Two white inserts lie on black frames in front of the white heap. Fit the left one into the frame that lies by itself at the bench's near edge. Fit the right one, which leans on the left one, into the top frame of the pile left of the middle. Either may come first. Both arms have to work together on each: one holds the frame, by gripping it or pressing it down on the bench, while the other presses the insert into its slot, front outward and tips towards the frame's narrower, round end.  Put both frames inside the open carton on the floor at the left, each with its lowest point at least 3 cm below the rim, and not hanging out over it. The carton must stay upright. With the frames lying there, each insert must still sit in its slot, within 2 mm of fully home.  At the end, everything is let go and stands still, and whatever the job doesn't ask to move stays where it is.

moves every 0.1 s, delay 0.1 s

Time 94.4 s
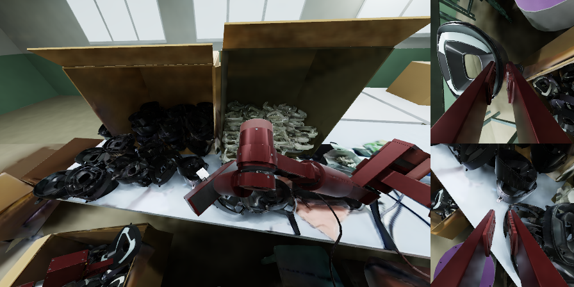C542 R487604306464582544574497567015e597575290 L387677260564568536462569438012e365615146 E500542

L417601487481476512490e516527525
L428598475480477510490e516526527
L447591465480480507490e515524527
L467580462482483504490e514521526
L483566464484487502490e513517523
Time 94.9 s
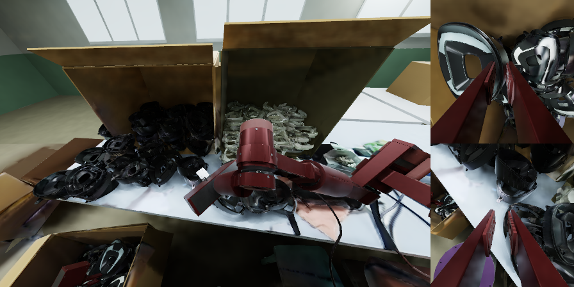C542 R487604306464582544574497567015e597575290 L349729247534590527484534407012e373628158 E500542

L495548473488491501490e509512518
L500527485493496500490e505507511
L501509494e502503505
hold
hold
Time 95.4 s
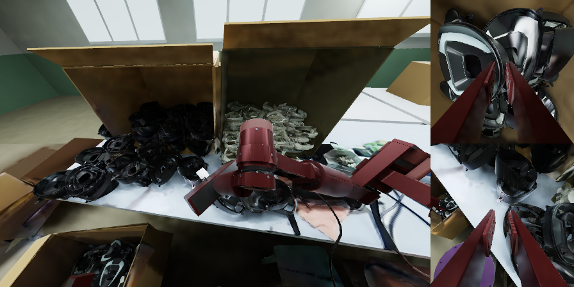C542 R487604306464582544574497567015e597575290 L346746237530594516495518402012e377633166 E500542

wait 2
L499501500
L499502500
L500502500
L500503500
L500503500
L500502500
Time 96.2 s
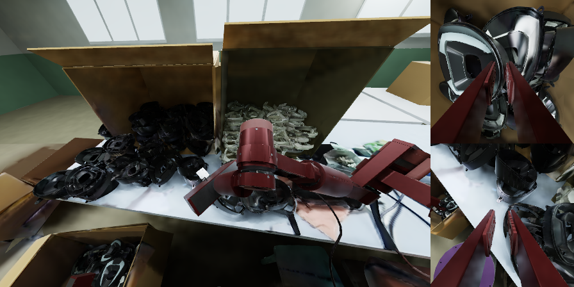C542 R487604306464582544574497567015e597575290 L346747237530594516494518402012e377633166 E500542

L500502500
L500503500
L500503500
L500502500
L500503500
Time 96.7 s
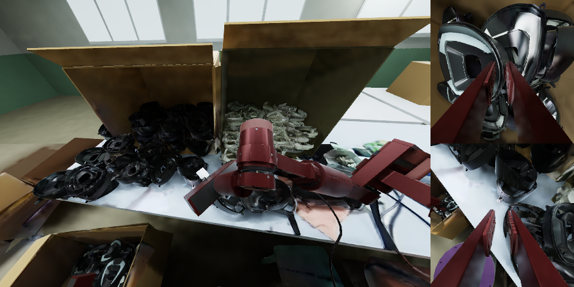C542 R487604306464582544574497567015e597575290 L346748237530594516494518402012e377634167 E500542

L500503500
L500502500
L500502500
L500503500
L499503500
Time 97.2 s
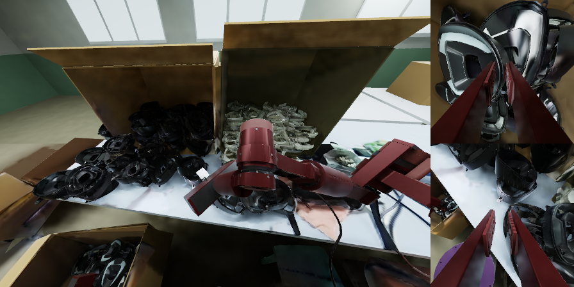C542 R487604306464582544574497567015e597575290 L346750237531594516494519402012e377634167 E500542

L500503500
L500500500
L500500500
hold
hold
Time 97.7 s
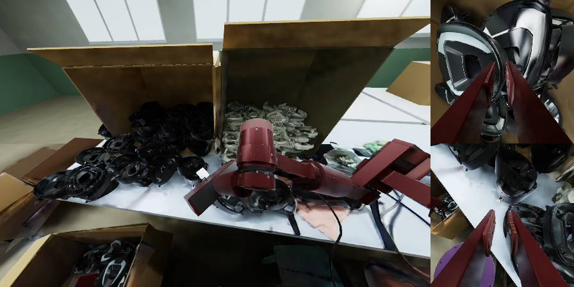C542 R487604306464582544574497567015e597575290 L346750237531594516495519402012e377634168 E500542

L500500500500500500517
L500500500500500500517
L500501500500500500506
hold
hold
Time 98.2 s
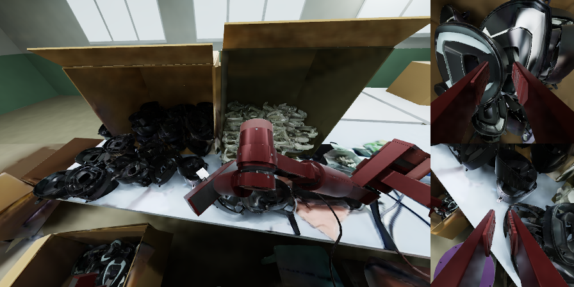C542 R487604306464582544574497567015e597575290 L346750237531594516495519402029e377634167 E500542

hold
L500491498
L500482496
L500468495
L500457495
L500450497
L500447498
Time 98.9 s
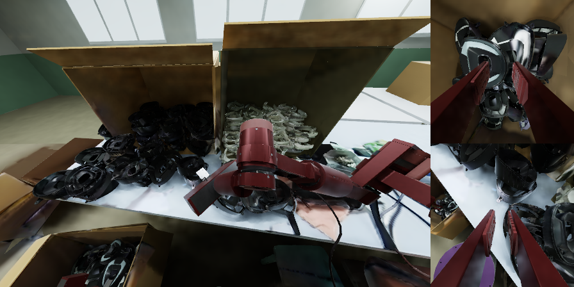C542 R487604306464582544574497567015e597575290 L345734237530594517495519402029e377631160 E500542

L500446498
L500446498
L500469500
L500494499
hold
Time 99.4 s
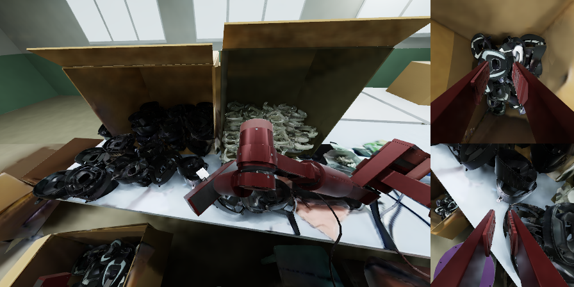C542 R487604306464582544574497567015e597575290 L346711237530594517494519402029e375625152 E500542

hold
hold
hold
hold
hold
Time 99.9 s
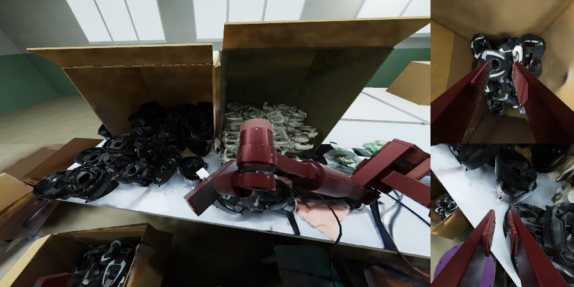C542 R487604306464582544574497567015e597575290 L346711236530594517495519402029e375625152 E500542

hold
hold
hold
hold
hold
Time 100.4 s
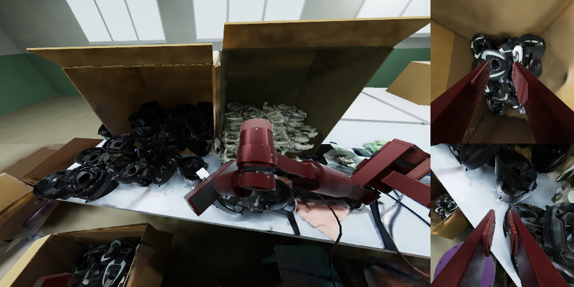C542 R487604306464582544574497567015e597575290 L346711236530594517495519402029e375625152 E500542

hold
hold
hold
hold
hold
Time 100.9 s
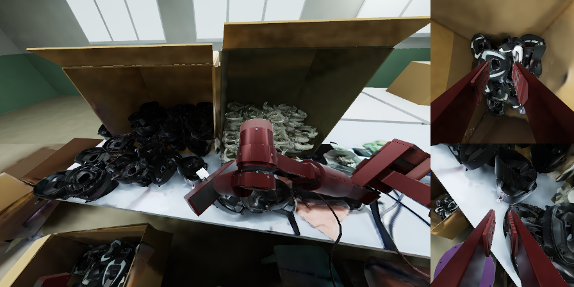C542 R487604306464582544574497567015e597575290 L346711236530594517495519402029e375625152 E500542

done
